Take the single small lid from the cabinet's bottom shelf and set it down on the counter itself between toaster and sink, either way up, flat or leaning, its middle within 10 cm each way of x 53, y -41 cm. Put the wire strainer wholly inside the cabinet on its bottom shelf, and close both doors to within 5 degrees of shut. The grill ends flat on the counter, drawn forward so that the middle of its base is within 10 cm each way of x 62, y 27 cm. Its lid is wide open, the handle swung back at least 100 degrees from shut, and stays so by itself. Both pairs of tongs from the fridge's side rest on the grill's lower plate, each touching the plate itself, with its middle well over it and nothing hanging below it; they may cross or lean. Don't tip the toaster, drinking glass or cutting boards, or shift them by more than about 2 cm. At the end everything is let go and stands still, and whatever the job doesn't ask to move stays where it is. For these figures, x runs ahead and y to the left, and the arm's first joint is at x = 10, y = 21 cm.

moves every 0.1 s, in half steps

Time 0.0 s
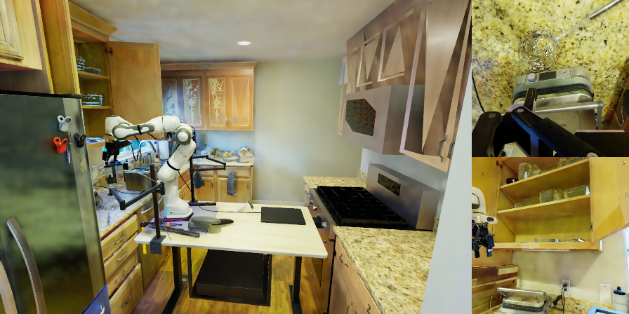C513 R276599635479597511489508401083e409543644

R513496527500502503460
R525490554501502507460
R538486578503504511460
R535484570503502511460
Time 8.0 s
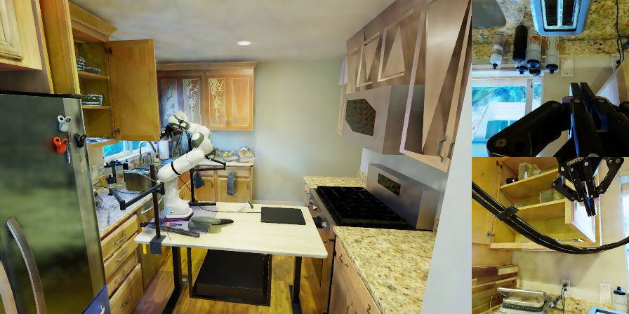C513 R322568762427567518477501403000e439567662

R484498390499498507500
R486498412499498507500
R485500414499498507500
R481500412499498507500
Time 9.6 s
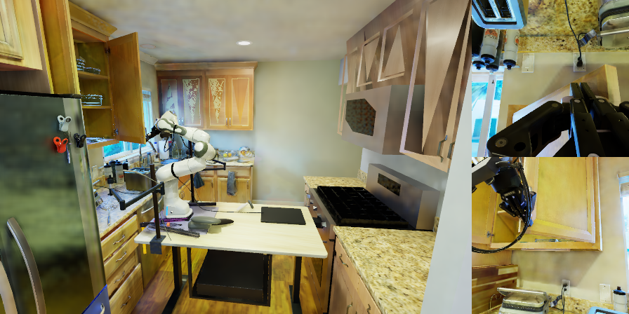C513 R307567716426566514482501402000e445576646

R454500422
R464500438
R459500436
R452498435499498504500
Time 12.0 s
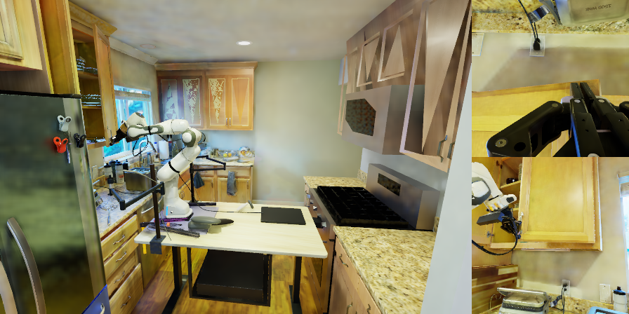C513 R257569672425565512486502401000e420549648

R396486471
R414486475
R408488478496498501500
R403488481
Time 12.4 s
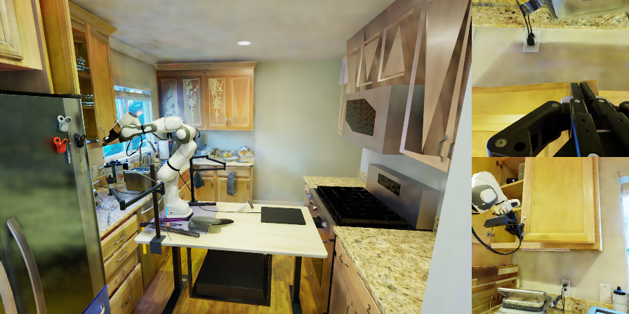C513 R246569669425565511487502401000e410543649

R394488481
R412488485497498503500
R408488487
R410488488
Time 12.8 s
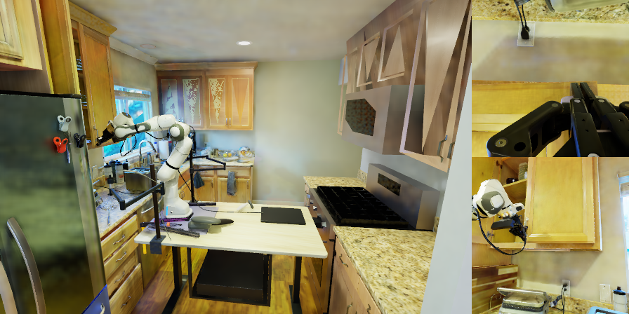C513 R234569667425565510488501401000e399539650

R411486489
R427488491
R435488494497498503500
R443488497
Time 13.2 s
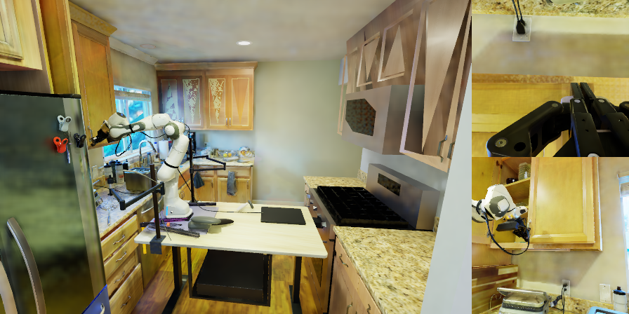C513 R225569666424565510488501401000e390537650

R449486497
R455486497
R460488497
R463488497
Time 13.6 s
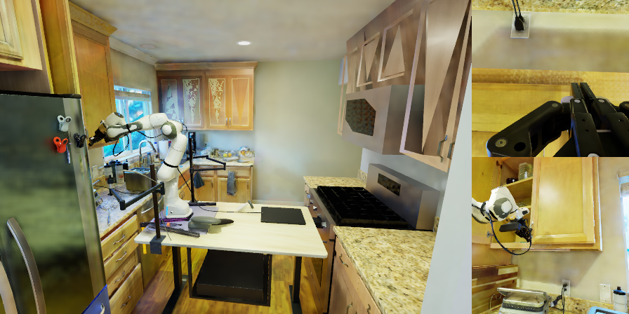C513 R221569666424565510488501401000e386536651

R466488497
R466488497
R466488497
R470490496
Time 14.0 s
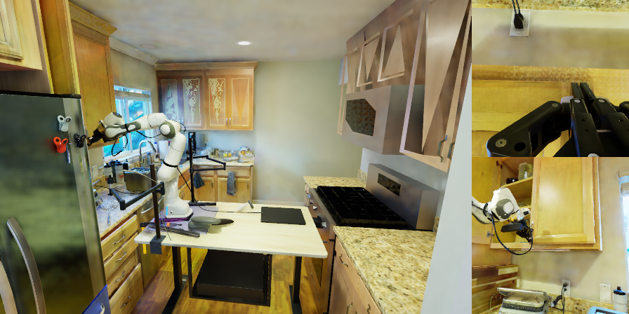C513 R218569666424565509489501401000e383536651

R476490496
R482490496
R486488494
R487488496
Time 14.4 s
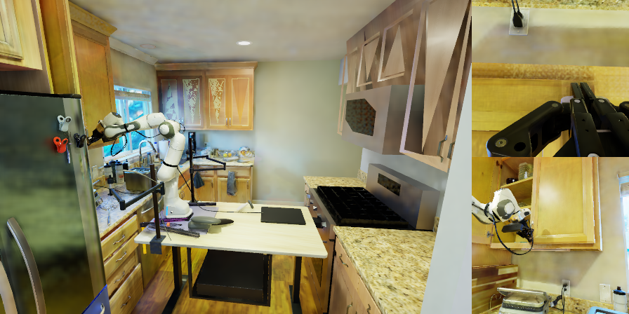C513 R217568666424565509489501401000e382535651

R490490496
R492496497
R494498500
R494498500
R509508475499500501500
R524516451494502503500
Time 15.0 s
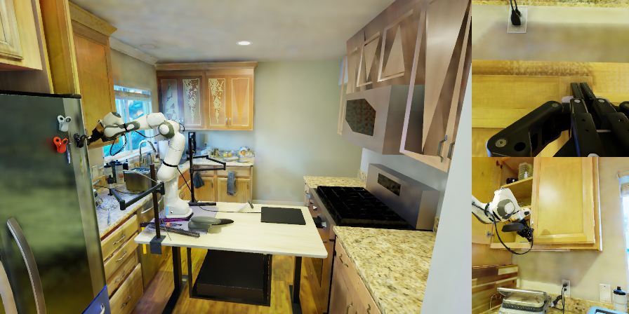C513 R216568665424564508489499401000e381535651

R532520441494504503500
R523516429496508504500
R515506429497510503500
R506500438499512504500
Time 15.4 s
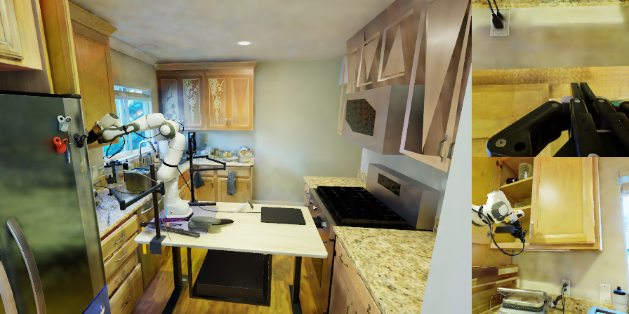C513 R216569651423563506487495401000e382536649

R488476439499514501540
R469450440500514500540
R442434447499514499540
R418432454497516494540
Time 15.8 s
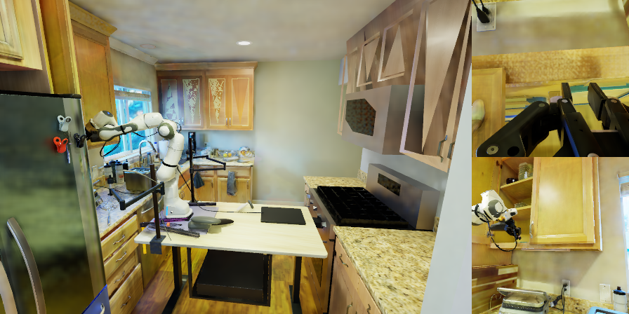C513 R212562639422562508484492402024e378536646

R403448475496514496536
R395466491496512496527
R401482502496510496519
R425490509497510494511
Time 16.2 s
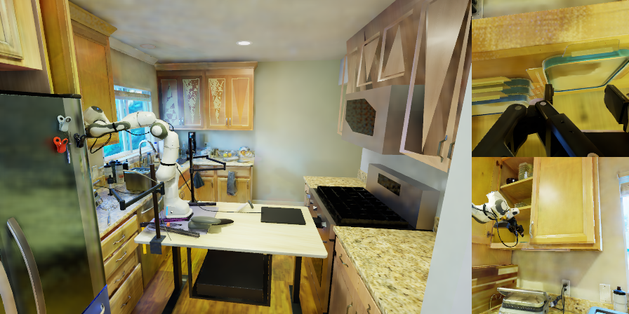C513 R199557634422562508480488403054e364536647

R439496512499508496500
R452498514501508496500
R460500514503506497500
R466500514503506497500
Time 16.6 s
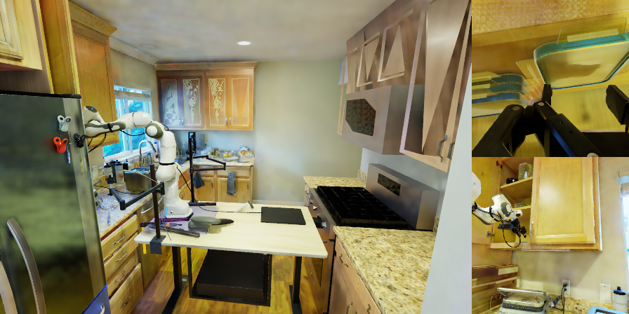C513 R191557634422563508479486403056e356538649

R474500514503506497500
R479500515504506496500
R483500514504506496500
R484500513504506496500
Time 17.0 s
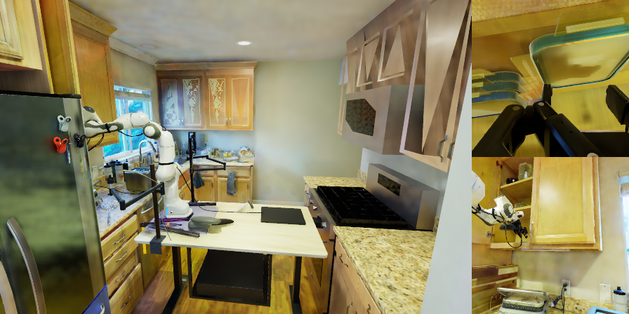C513 R187557634423563508479486403056e351539650

R484502513504506496500
R487502513504506496500
R493502513504506496500
R500500511504506496500
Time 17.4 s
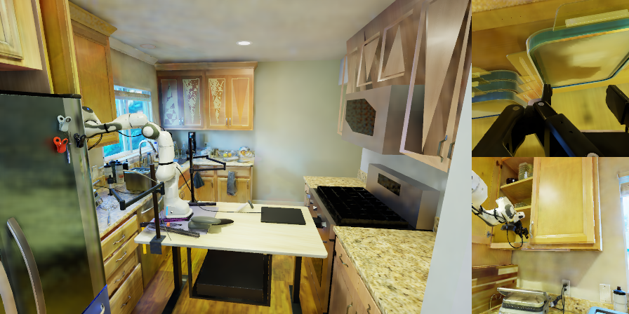C513 R184558635423563508478486403056e348540650

R506498511504504496500
R508498511504504496500
R508498511504504496500
R507498510504504499500
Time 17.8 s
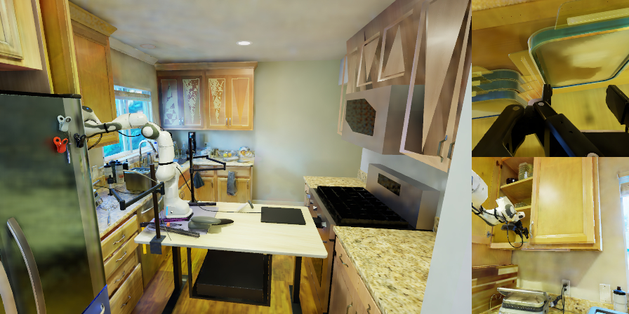C513 R184558635423564509478486404056e348540650

R506500509
R504502507
R504502504
R504502501
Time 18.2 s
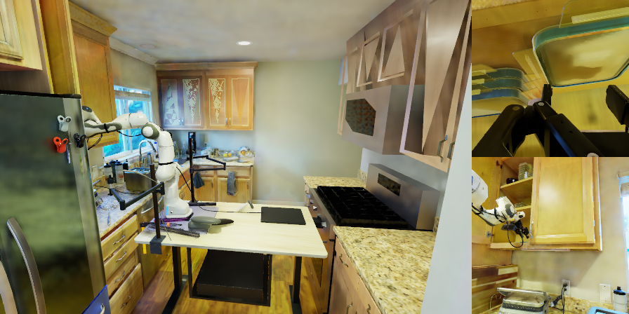C513 R184557636424564511476487404056e348540650

R503500500
R504502499
R503502500
R504502501
R504502501
R504502501
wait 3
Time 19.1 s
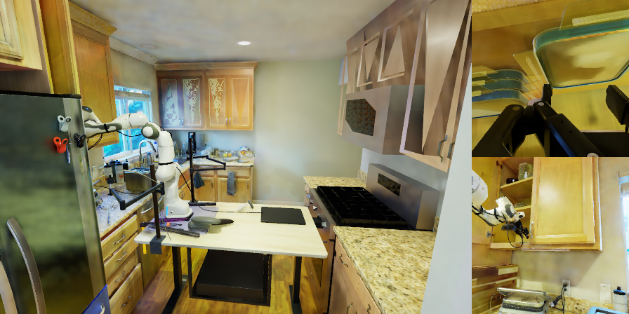C513 R184558636424564511476488404056e348540650

hold
hold
hold
hold
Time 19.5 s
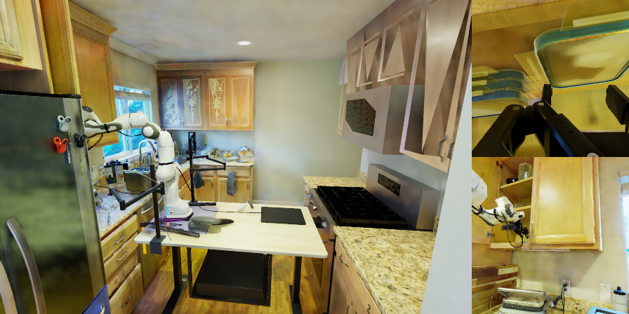C513 R185558636424564511476488404056e349540650

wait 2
R493500496
R489502491500498500500
R487504490
R483506486500496500500
R477506483500494500500
R476508481500494500500
R472508480500492500500
R469506480500492500500
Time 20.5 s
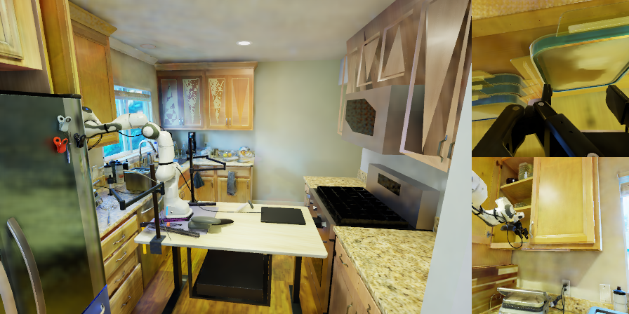C513 R185559635424565510477488404056e348540650

R469502480501492501500
R465500479500490503500
R463500477500490503500
R465500479501490501500
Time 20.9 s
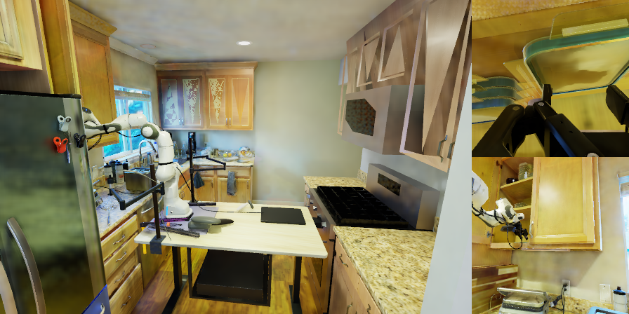C513 R183560634424564509478487403056e347540650

R463500477501490501500
R462500476501490501500
R463500477501490501500
R463500477503488503500
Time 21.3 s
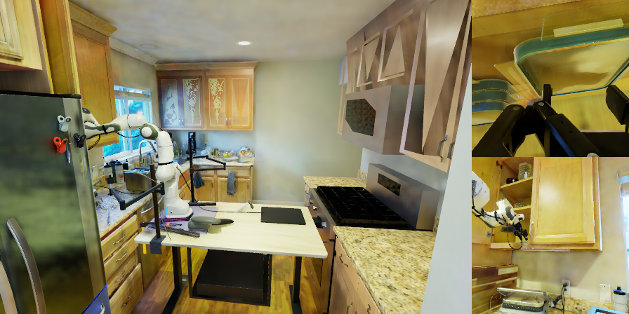C513 R182561632424565508479487403056e345541651

R461500477503488503500
R463500477503488503500
R468504481503490500500
R470508484503492500500
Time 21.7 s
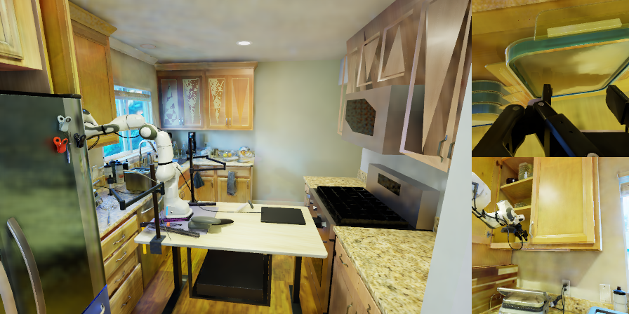C513 R180562631424565506481487403056e343542651

R475506486501492501500
R476508487503492503500
R476510487503494503500
R479510487504494501500
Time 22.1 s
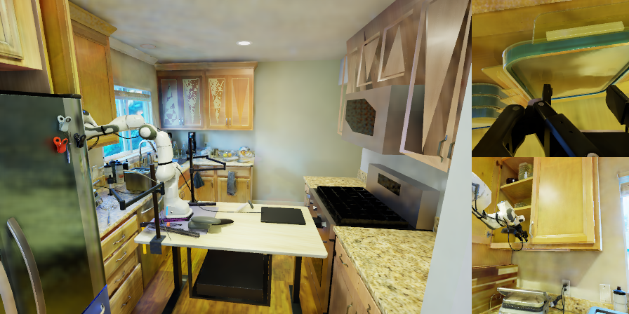C513 R179563631424564506481487403056e343542651

R480514489501494501500
R482516487501494501500
R483514489
R500500500500500500500
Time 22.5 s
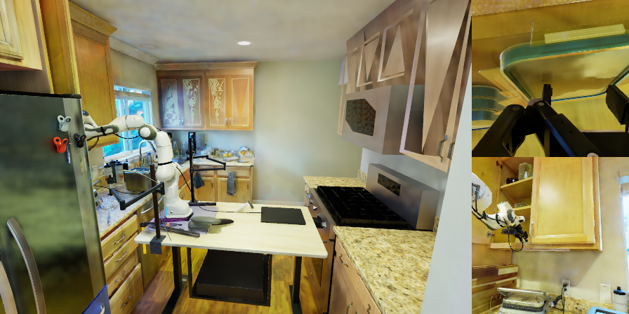C513 R179564630423564506482487403056e342542651

hold
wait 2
R503514500
R507526499
R510528490
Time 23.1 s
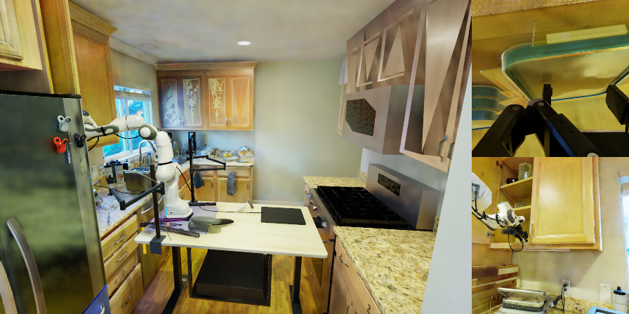C513 R179564630423564506482487402056e343542651

R513530482
R512530463
R509530446
R502530428
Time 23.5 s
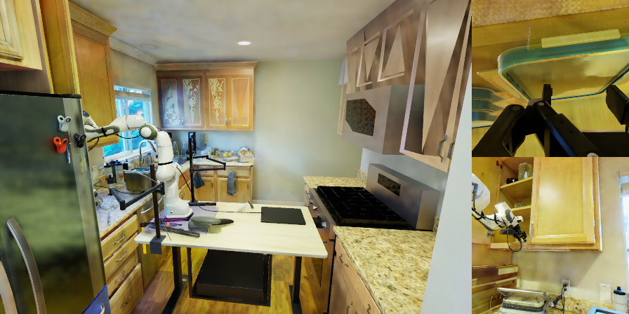C513 R180564627422562506482487402056e344541650

R498530418
R494530419
R488530422499500493500
R483528443499500493500
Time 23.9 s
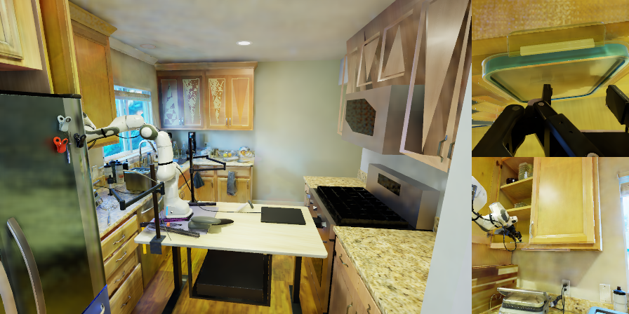C513 R182564617422562506483487402056e343542648

R480526460499500493500
R479510476499500493500
R480492483497502494500
R501472496
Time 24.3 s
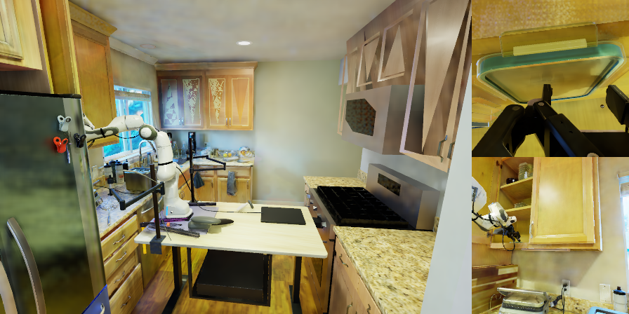C513 R181563614422563506482487402056e343542648

R525454509
R525460509
R524474507
R514490503503496494500
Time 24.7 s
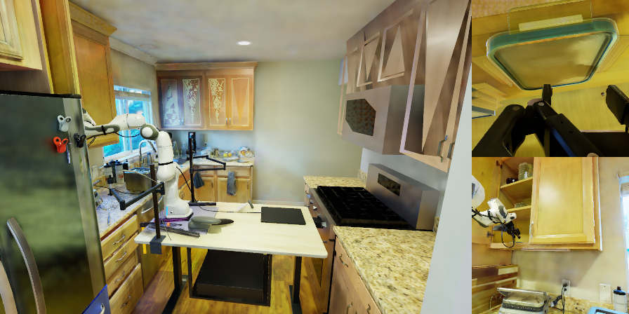C513 R184557616422562506480485403056e345541648

R507504499503496494500
R504510499503496494500
R503510500503496494500
R501506499501496496500
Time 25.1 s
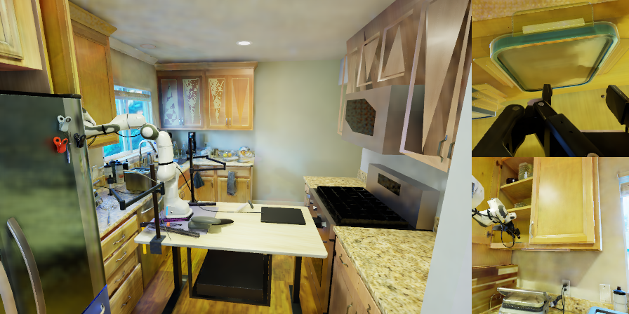C513 R185558616423563506481486403056e345541648

hold
hold
hold
hold
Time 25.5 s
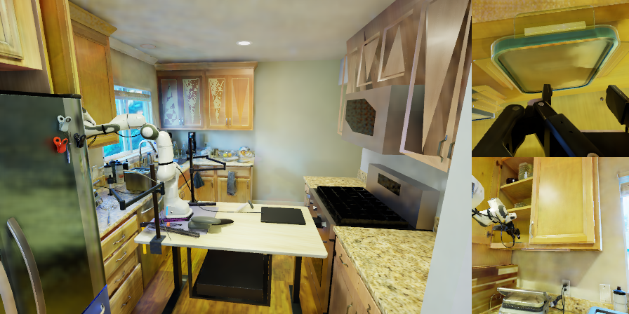C513 R185558616423564506482487403056e345541648

hold
hold
hold
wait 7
R486506523
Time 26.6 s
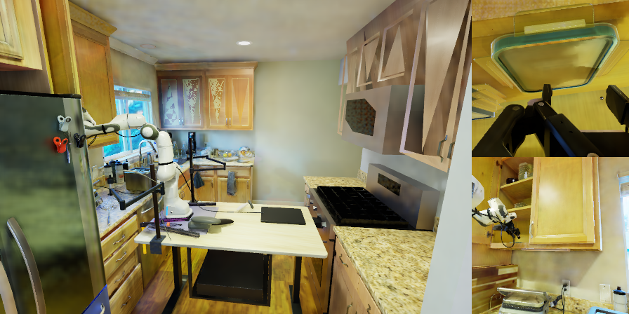C513 R185558616423564506482487403056e345541648

R474510545
R463514568503502500500
R454516576
R450516577
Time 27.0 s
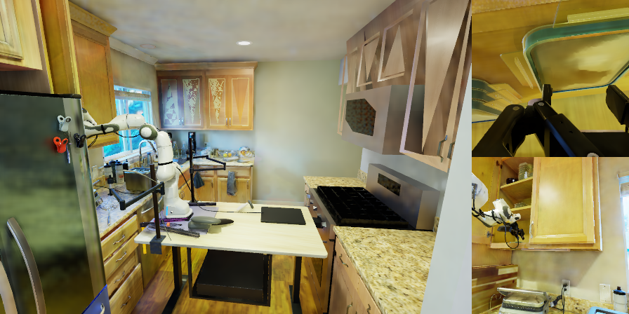C513 R181560626425565508480488403056e343542650

R449514573500500503500
R457516548
R464520524500498506500
R476520501500498506500
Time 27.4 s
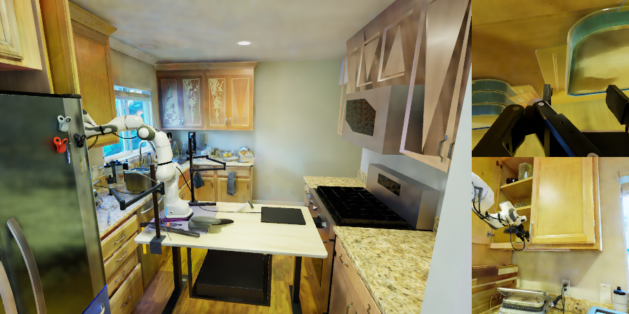C513 R177564634426566509479488403056e339543652

R483518494500498506500
R489514494501498507500
R492514494501498507500
R493518490501498507500
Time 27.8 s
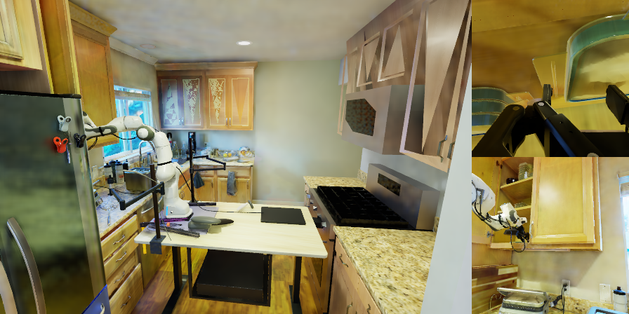C513 R175566634425566508479488403056e338544652

R494522486501500507500
R495524472
R495526458501498504500
R493526431
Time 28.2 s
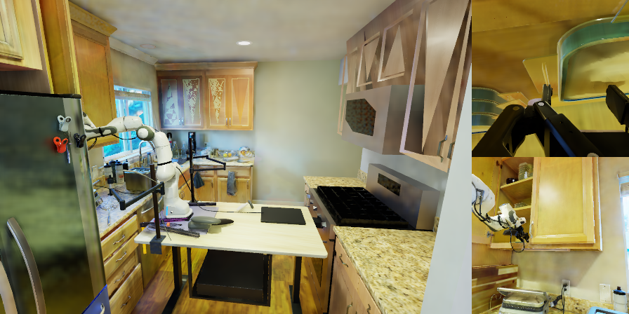C513 R175566631424565507481488403056e338544652

R494526411
R494526417
R492526412500500500500
R491526411
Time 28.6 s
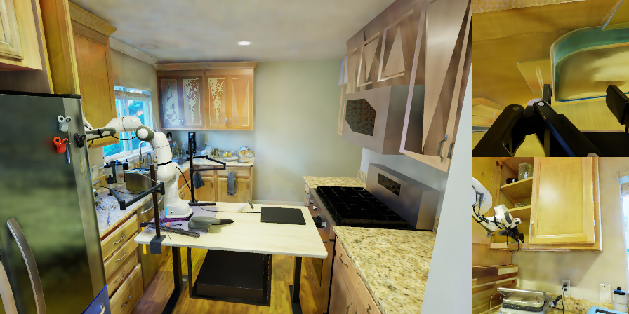C513 R175566618423564505483488402056e337545649

R491526422
R491526416500502497500
R491524411500500497500
R491522419
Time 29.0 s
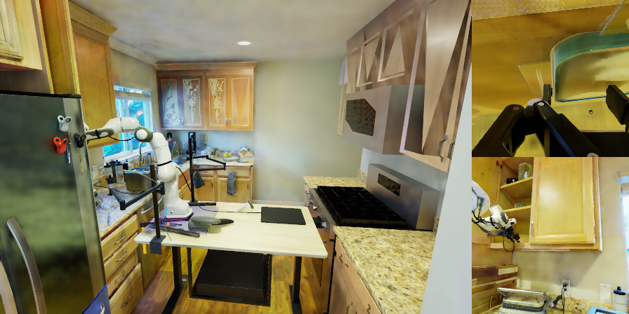C513 R175566607423564504484488402056e334547646

R489520412
R489518412
R488518416
R486514424
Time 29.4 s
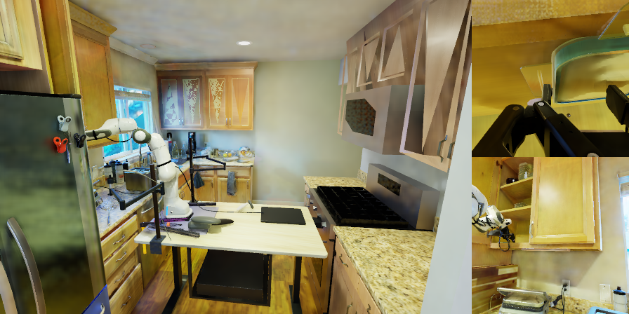C513 R175566595424565504485488402056e330549643

R484512435
R482510445
R485510459
R488510465
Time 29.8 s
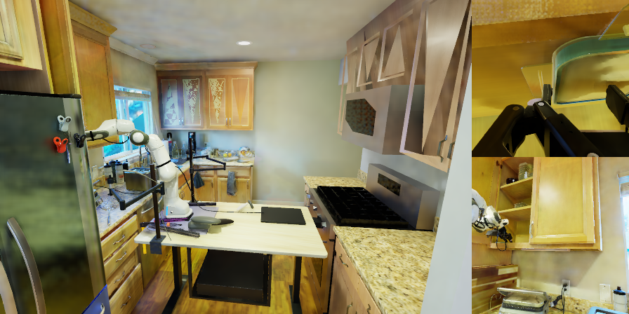C513 R174566588424565503485488402056e327552640

R492508469
R495508469
R496508467
R497506469
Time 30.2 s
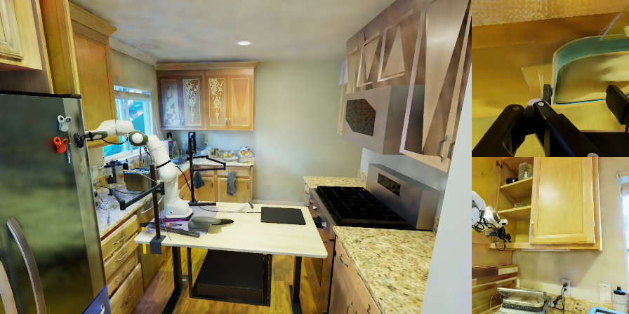C513 R174566586425566503485488402056e326553638

R497506469
R497506469
R497506469
R497506469
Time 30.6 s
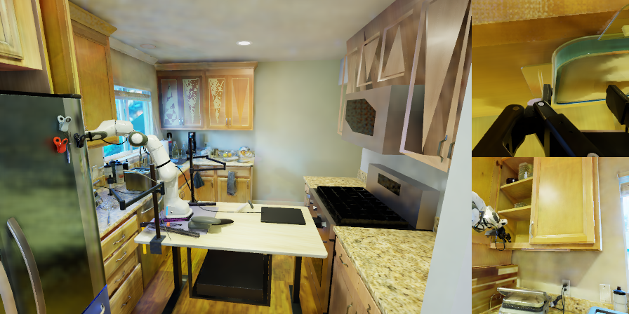C513 R174566585425566505484489402056e325554638

R499506467
R499506467
R500506469
R502508470
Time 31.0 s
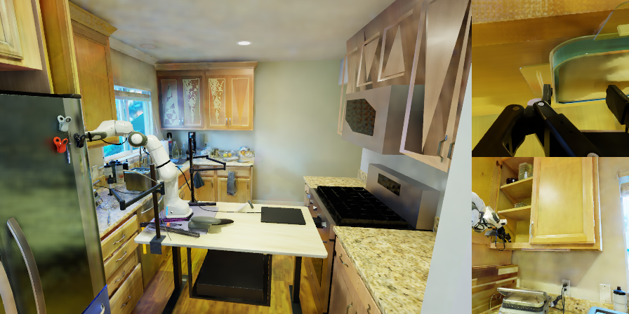C513 R174566585424565506483489402056e325554637

R502508470
R502506470
R503516486
R504524501
R513526502
R520528500
R540526500
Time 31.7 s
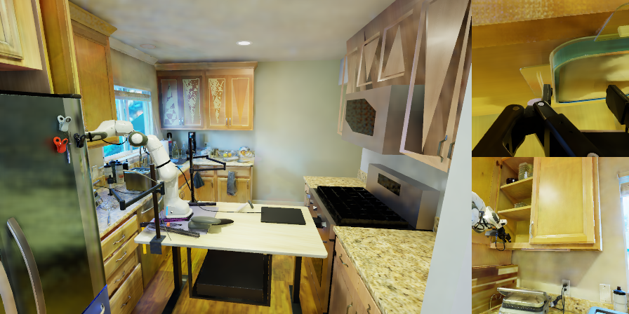C513 R174566585424564505484488402056e326553638

R554526498
R558526499
R550522499
R538520499
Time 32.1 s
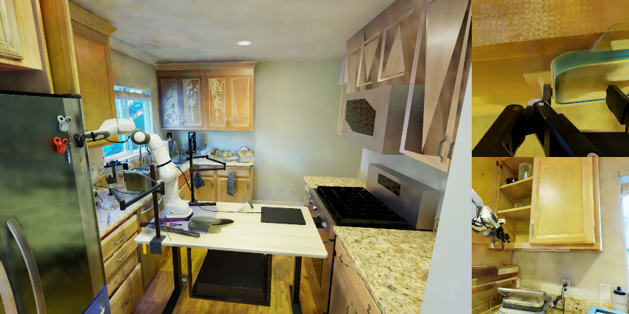C513 R178566585423564505483488402056e329550639

R524516490
R516514485
R511512477
R510512473
R506506466
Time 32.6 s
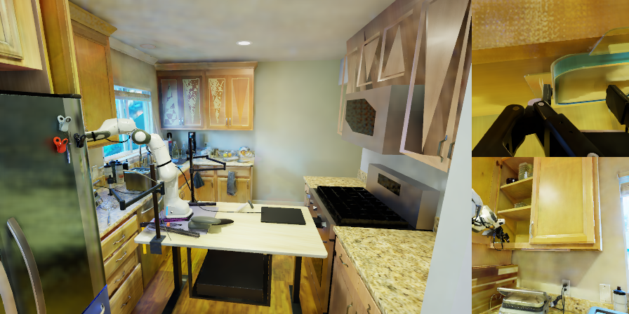C513 R179566585424564506483489402056e330550639

R503500460
R502500459
R502500459
R502500459
